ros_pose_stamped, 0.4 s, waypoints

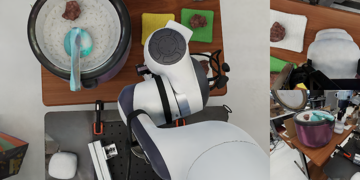R 457 -51 112, 3 -8 -100, -27 96 -9, 71. Camera 328 50 1003, 7 -2 -100, 0 -100 2
pose: {position: {x: 0.4568, y: -0.0506, z: 0.1115}, orientation: {x: -0.137, y: 0.990, z: -0.044, w: 0.009}}
gripper: {position: 0.0708}

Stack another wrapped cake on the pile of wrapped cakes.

pose: {position: {x: 0.4517, y: -0.0448, z: 0.1013}, orientation: {x: -0.142, y: 0.989, z: -0.041, w: 0.005}}
gripper: {position: 0.0725}
